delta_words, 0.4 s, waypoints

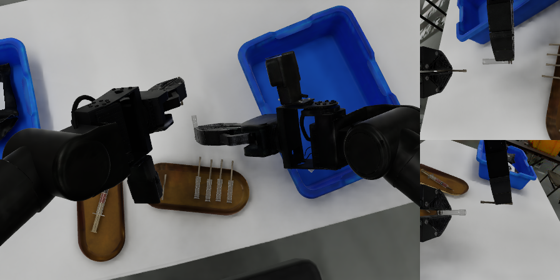R -12 913 188, -76 63 14, 63 67 39, 7. L -57 872 262, 32 79 53, -93 36 3, 2. Camera 1021, 0 98 19, 100 0 0

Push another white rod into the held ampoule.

R right 0 close 7 L right 18 down 8 near 8 tipaway 3 ccw 1 tipright 5 close 2
